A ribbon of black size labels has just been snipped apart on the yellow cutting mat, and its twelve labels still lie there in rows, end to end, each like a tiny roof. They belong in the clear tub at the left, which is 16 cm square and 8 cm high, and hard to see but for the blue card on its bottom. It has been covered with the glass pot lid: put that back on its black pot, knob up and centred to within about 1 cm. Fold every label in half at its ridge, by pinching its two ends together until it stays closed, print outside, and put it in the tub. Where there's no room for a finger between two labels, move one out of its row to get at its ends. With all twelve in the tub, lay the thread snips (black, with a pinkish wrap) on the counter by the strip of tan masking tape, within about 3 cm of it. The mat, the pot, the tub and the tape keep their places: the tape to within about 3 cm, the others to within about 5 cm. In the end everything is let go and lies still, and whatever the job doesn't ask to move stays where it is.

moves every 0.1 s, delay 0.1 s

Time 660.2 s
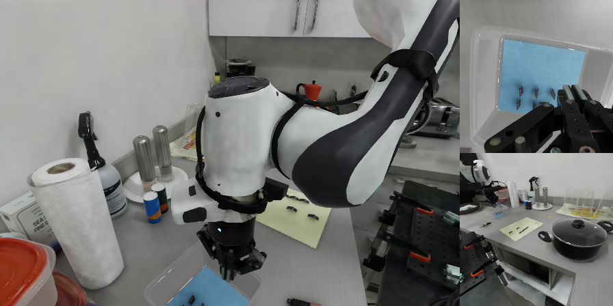C528 R501602318498600500586502449005e593468350

R490527498
R491525501
R491521500
R491518499
R491515498
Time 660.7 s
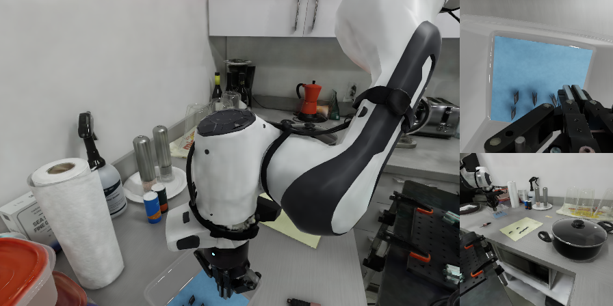C528 R500611318500600500586500448005e588474349

R492513498
R492512499
R493512499
R493512499
R493509499
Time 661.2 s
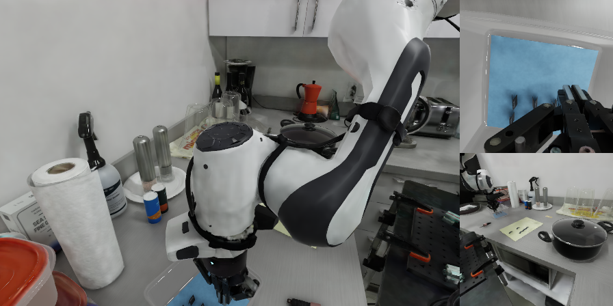C528 R500615317500600500586500448005e586477349

R493506499
R493503500
R493502500
R494502500
R496502500
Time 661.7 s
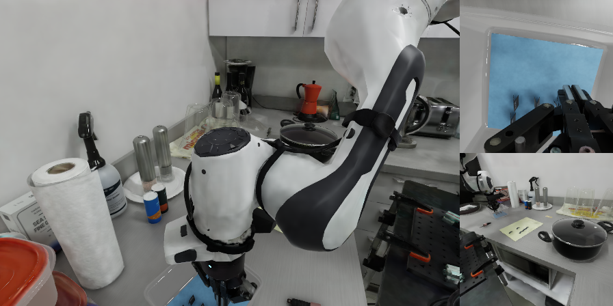C528 R499616317500600500585500448005e586478349

R499502500
hold
hold
R502499501
R502498501
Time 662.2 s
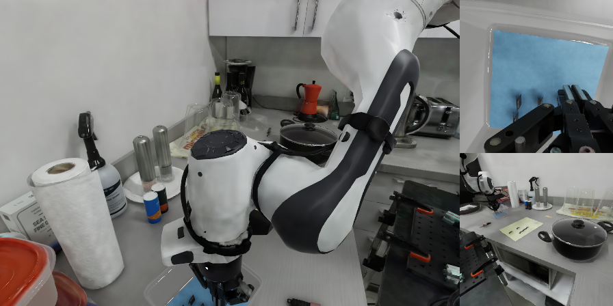C528 R498616317500600500585500448005e585479349

R502498501
R501498501
R501498501
R501498500
hold
hold
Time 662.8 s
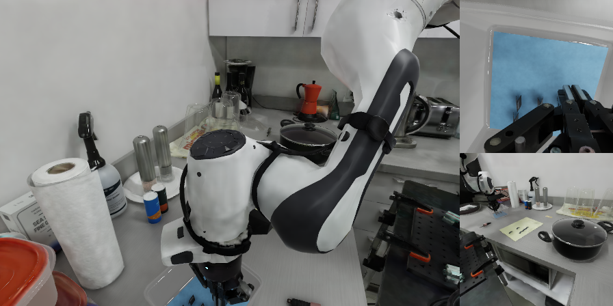C528 R498616317500600500585500448005e585479349

R501496500500499500514
R501494500500499500512
R501486501500499500511
R501478500
R503465502
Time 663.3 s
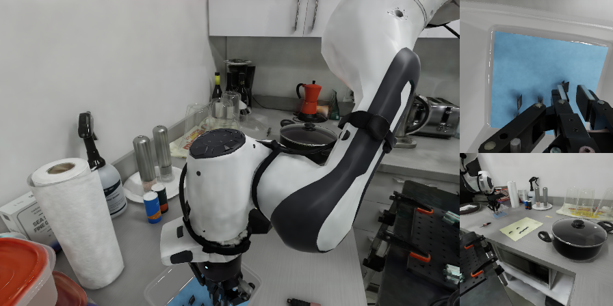C528 R498615317500600501585501448017e586477349

R506455504
R514453512
R524455521
R534468530497500498500
R540478536497500498500
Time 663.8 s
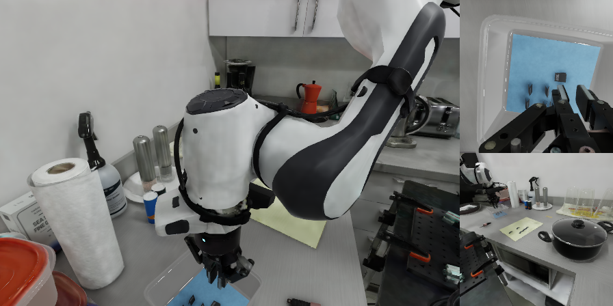C528 R498601322499600503586502448017e592470350

R543489538497500498531
R543495537497499499531
R541497535496499500528
R540499533496499501520
R539499533496499502511
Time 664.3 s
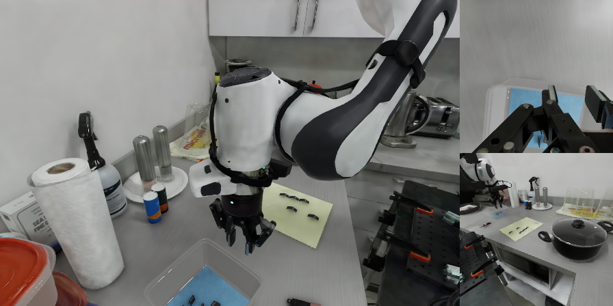C528 R510599338502600504586500448045e600462355

R538499533496500502500
R538500533496500502500
R537501533496500502500
R536502534497499502500
R536503534497499502500
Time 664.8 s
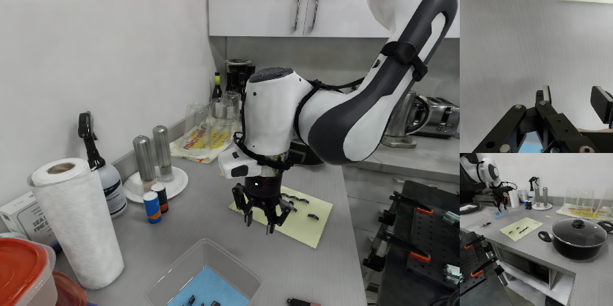C528 R522601353502600502586499449048e607458360

R535503535497499502500
R535503535497500503500
R534503535498500503500
R534503535498500503500
R534503535498500503500
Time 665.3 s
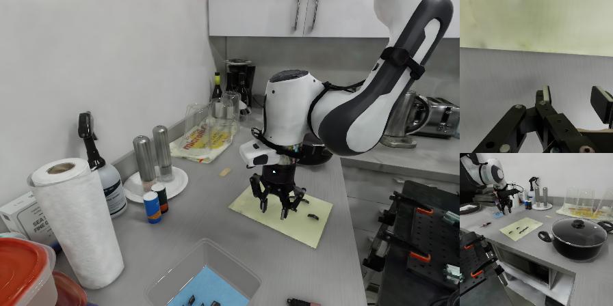C528 R534604369503600502586499449048e613456364

R533503535498499503500
R533504536498499503500
R533505535498499503500
R532508534498500503500
R531511533499500503500
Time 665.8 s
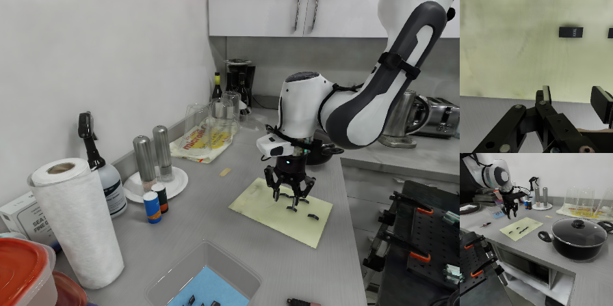C528 R545607384503600501586498449048e617455368

R522508522499499503500
R516514516499499503500
R511519511499498503500
R509524509499498503500
R507522505499499503500
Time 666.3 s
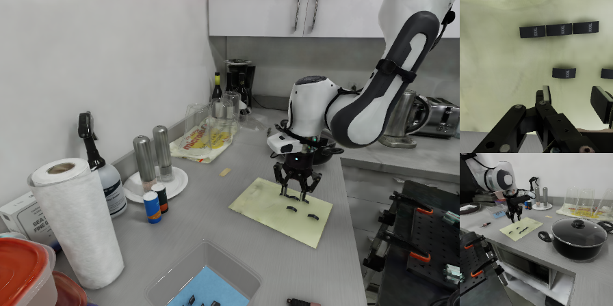C528 R551611391502600501586499449048e618456371

R503523501498499503500
R499521498498499503500
R497519497
R495518497
R494516498
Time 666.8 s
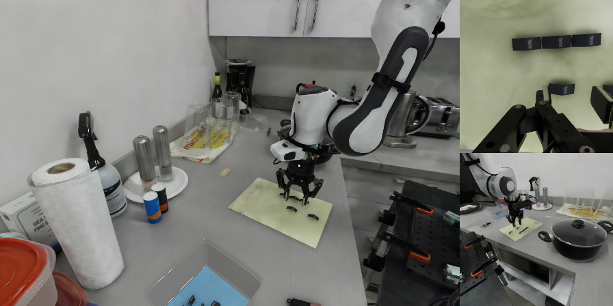C528 R554617391502600500587498450048e615459375

R494516498
R494515498
R494513498
R494510498
R495507499
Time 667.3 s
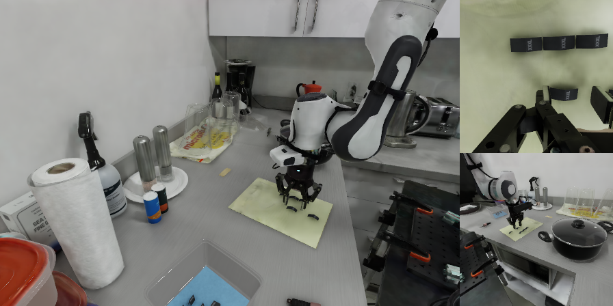C528 R553620391502600500587498451048e613462376

R495505499
R495504499
R496504498
R498503498
R499502499
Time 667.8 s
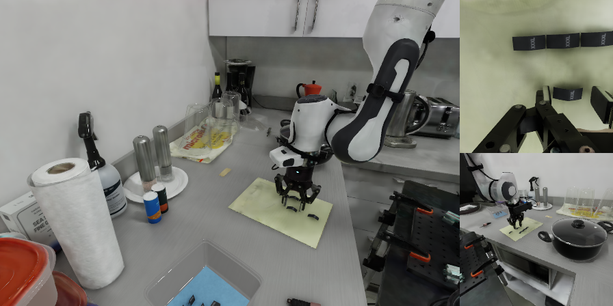C528 R552622391500600500587500450048e612463377

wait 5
R500501500
R500502500
R500502500
R500502500
hold
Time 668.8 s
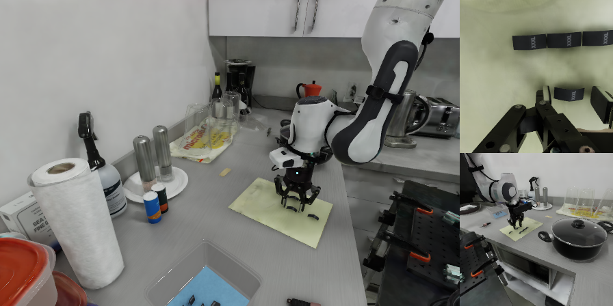C528 R552622391500600500586500450048e611463377

hold
R500501500500500500460
R500501500500500500460
R500501500500500500460
R500500500500500500464
R500500500500500500473
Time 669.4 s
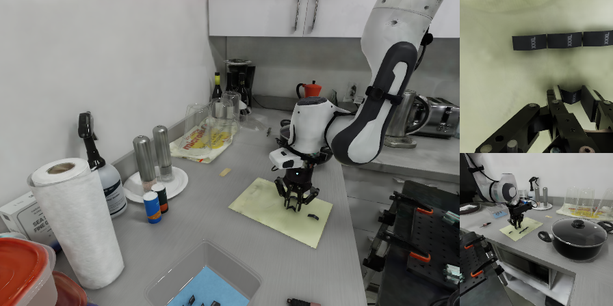C528 R552622391500600500586500450013e611463377

R500500500500500500482
R500500500500500500491
R500500500500500500495
R500500500500500500495
R500500500500500500495
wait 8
R500484499
R500467499
R494457491
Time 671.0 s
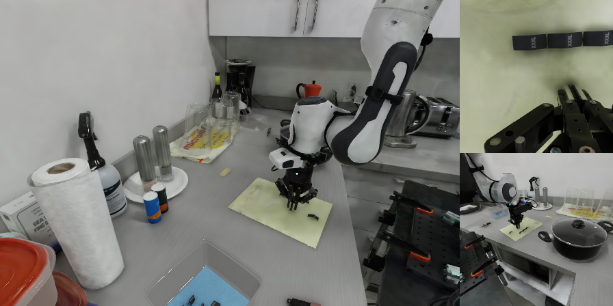C528 R551621391499600500587501450005e612462376

R491449485
R488454475
R487462467
R485472462500499497495
R483480460500500497495
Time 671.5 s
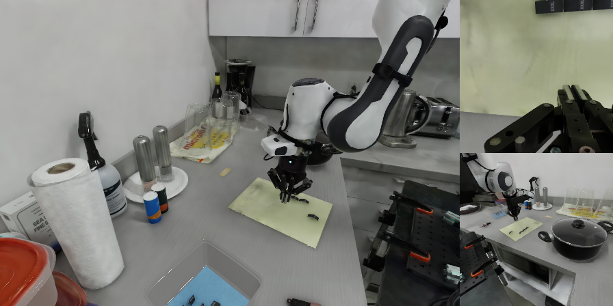C528 R541608382497600501587503451005e615457370

R480483460499501497495
R477484460499502497495
R475484462499502497495
R474485463499502497495
R473487462499501497495
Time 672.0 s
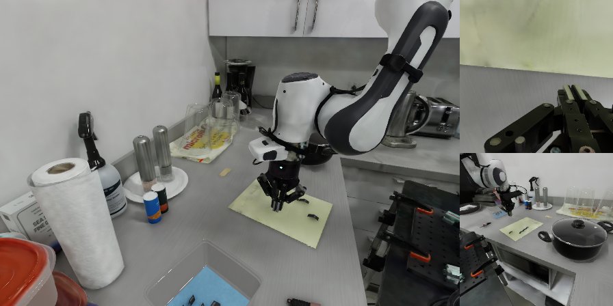C528 R532604369498600501587503451005e613456365

R473489461498501497495
R472490460498501497495
R472492460498502497495
R471492460498502497495
R471492460498502497495
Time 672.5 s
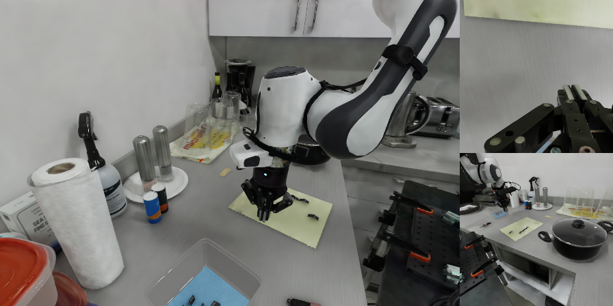C528 R521600355497600502587503451005e608458360

R470493460497501497495
R470494460497501497495
R470495460497501497495
R470497460498501497495
R470498459498501496495
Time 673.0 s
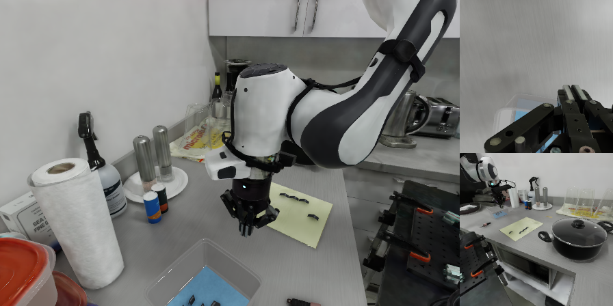C528 R509598341497600502587503450005e602462356

R469498459498501496495
R469502460498501497495
R469506462498501497495
R472517466499501497495
R476525473499501497495
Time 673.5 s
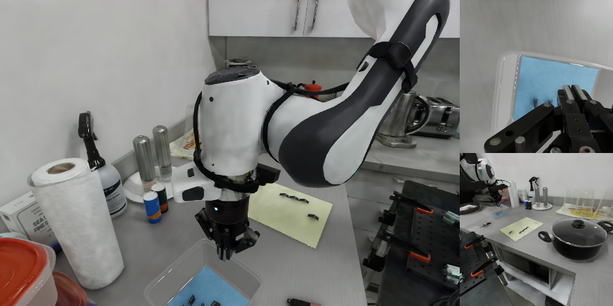C528 R498599326498600500587502450005e594468353

R482524483500501497495
R488526492
R493523498
R495520501
R497517501
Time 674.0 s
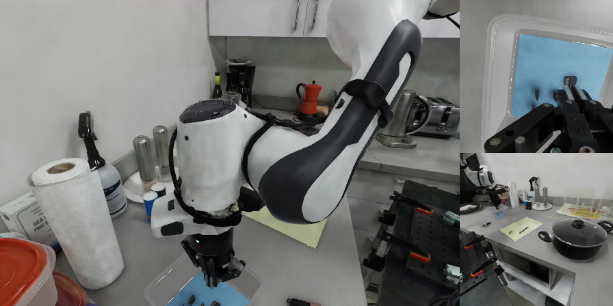C528 R494610322500600500586500449005e587477351

R496513500
R496510499
R496508498
R496507498
R497507499
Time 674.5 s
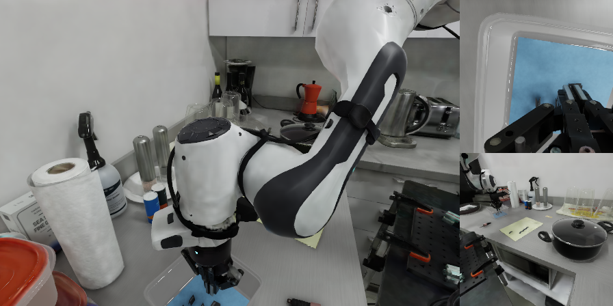C528 R494615322500600501586500449005e584480350

R497507499
R497504499
R497502499
R497499499
R497498500
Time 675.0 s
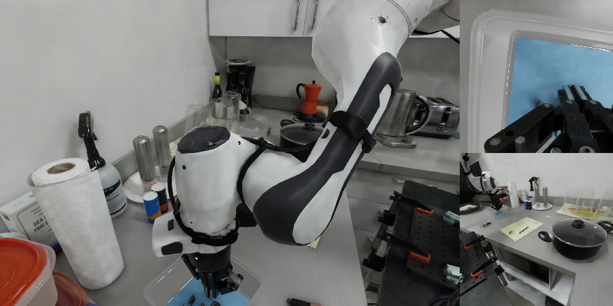C528 R494617321500600500586500449005e584482350

R497497500
R497497500
R498497500
hold
hold
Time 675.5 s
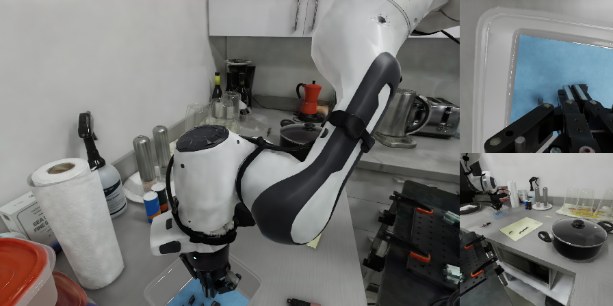C528 R493616322500600500586500449005e583482350

hold
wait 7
R502498500500499499514
R501496500500499499512
R501479500499499500511
R501463500
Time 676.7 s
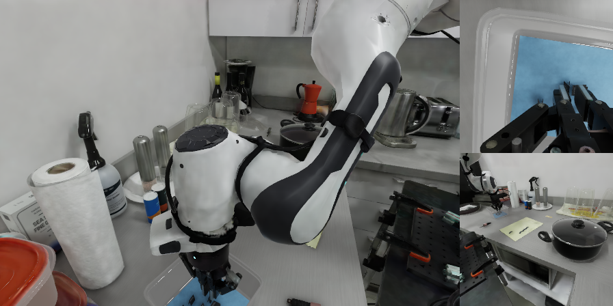C528 R493616322500600501586500449018e584480350

R508452504
R516446509
R529453519
R541464526
R549478531499500499531
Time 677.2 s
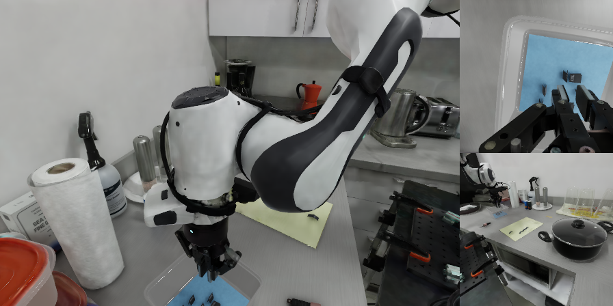C528 R494601325499600501586501449017e590473352

R553488532499500499531
R553494531499499500528
R551496529498499501519
R550496528498499501511
R549497528
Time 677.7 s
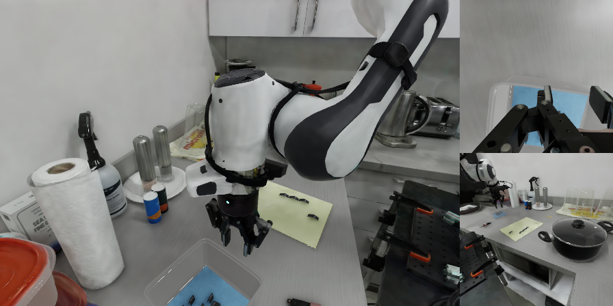C528 R509600338502600502586499449047e599463355

R549497529
R548498528498499502500
R548499528498499503500
R547499528498500503500
R547500528
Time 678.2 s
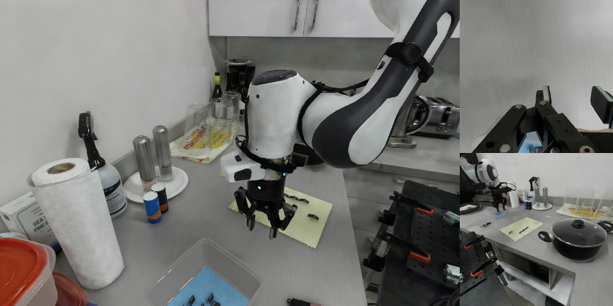C528 R524602350502600501586499449047e607458358

R546500528
R546500528
R545500528
R545500529
R545501530
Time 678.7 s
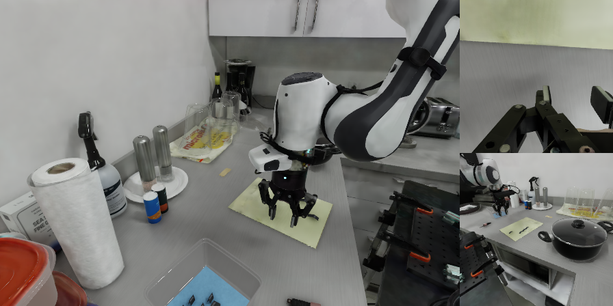C528 R538604361502600500586498449047e614454361

R545501530
R544501530
R544502529
R543502529
R542505528
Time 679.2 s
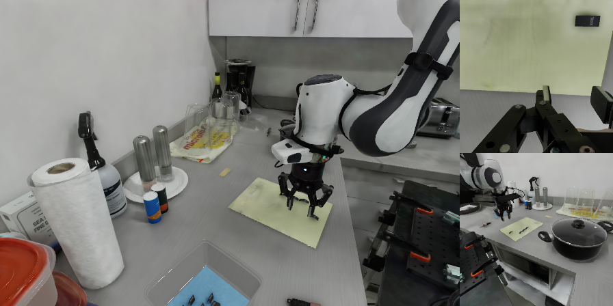C528 R553607373502600499586498449047e620452363

R541508528
R535516523501499503500
R528520517501498502500
R521523510501498502500
R511519502
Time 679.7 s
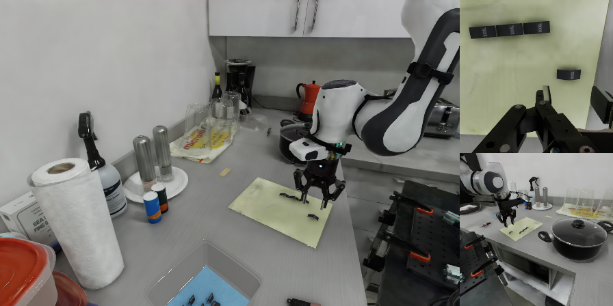C528 R565612383502600501586498449047e622452367

R504519496
R499518493
R497517493
R496516494
R496515496
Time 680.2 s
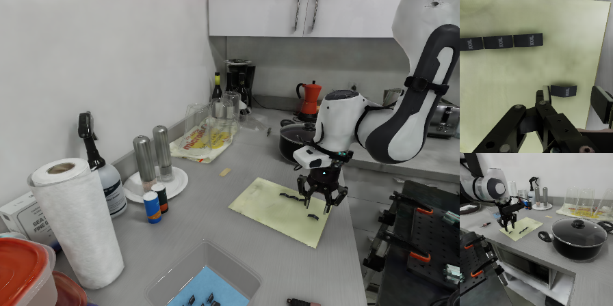C528 R567617383503600501586498450047e618455369

R496515496
R496514497
R496511496
R496508496
R496505496499500503500
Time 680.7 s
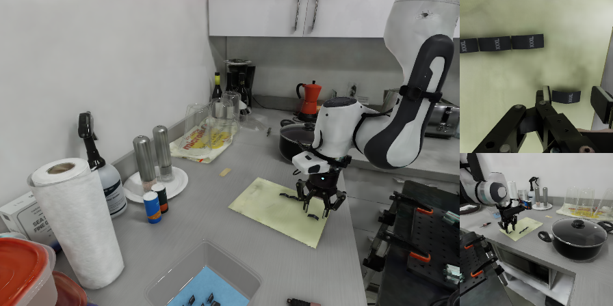C528 R567621383503600501586498450047e615458371

R496504496499500503500
R497503496
R498503496
R500502497
hold
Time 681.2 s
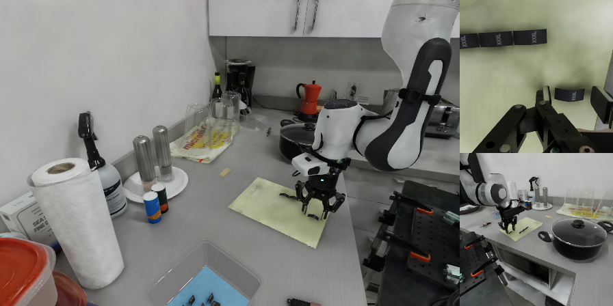C528 R566622382500600500586500450047e614458371

hold
hold
hold
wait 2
R501500500
R500502499
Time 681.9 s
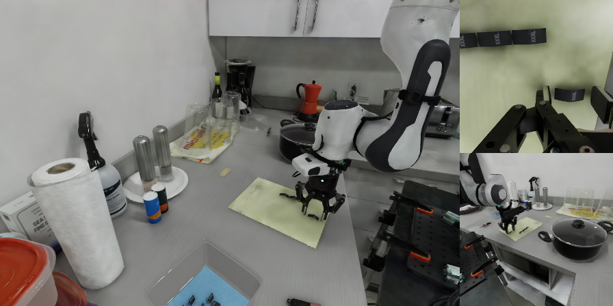C528 R566622383500600500586500449047e613459372

hold
R500502499
hold
hold
R500501500500500500460
R500501500500500500460
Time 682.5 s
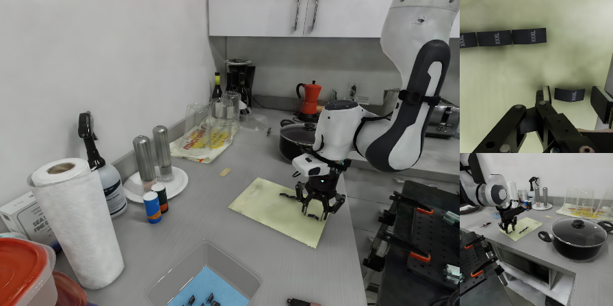C528 R566622382500600500586500450040e613459372

R500501500500500500460
R500501500500500500464
R500501499500500500473
R500501499500500500482
R500500499500500500491
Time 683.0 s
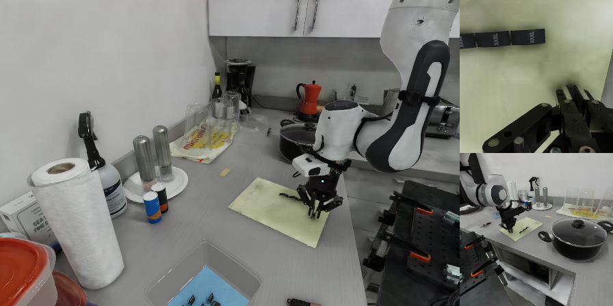C528 R566622383500600500586500450005e613459372

R500500499500500500495
R500500499500500499495
R500500499500500499495
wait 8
R500495500
R500489500
R499475499
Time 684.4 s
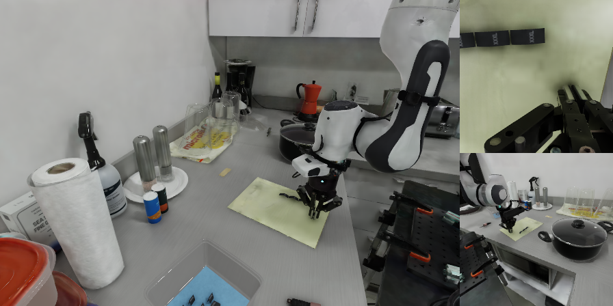C528 R566622382501600500587499450005e614458371

R497460500
R489453497
R484452493
R478461485502498501495
R474470479
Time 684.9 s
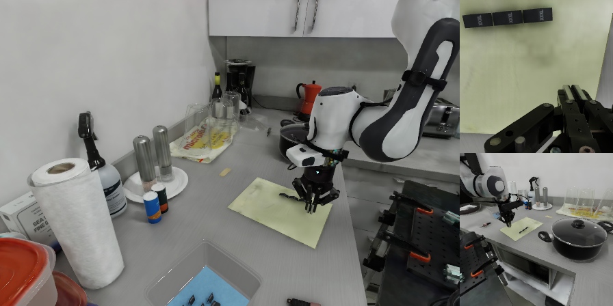C528 R559611378501600499585498448005e619454368

R470478478
R465483478
R462485478
R460487477
R458489476
